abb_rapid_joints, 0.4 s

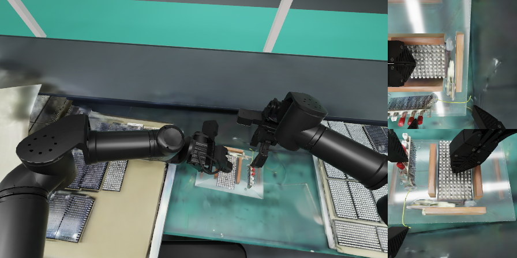R joints -73 -50 81 -98 -12 61 83, 442 -231 40, -24 15 -96, 95 -18 -27, 99. L joints 92 160 73 -93 159 19 43, 397 -129 26, 0 -42 -91, -18 -89 41, 0. Camera 163 -4 740, 50 1 -87, 1 -100 0
T_ROB_R: MoveAbsJ [-73.4,-50.4,81.1,-98.3,-12.0,60.5,83.0], vmax, fine, tool0;
T_ROB_R: g_MoveTo 98.6;
T_ROB_L: MoveAbsJ [92.4,159.6,72.7,-93.3,158.6,18.8,43.3], vmax, fine, tool0;
T_ROB_L: g_MoveTo 0.0;

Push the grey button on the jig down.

T_ROB_R: MoveAbsJ [-74.7,-49.4,81.6,-95.4,-11.3,58.8,84.3], vmax, fine, tool0;
T_ROB_R: g_MoveTo 97.0;
T_ROB_L: MoveAbsJ [92.6,159.6,72.6,-93.2,158.4,18.7,43.1], vmax, fine, tool0;
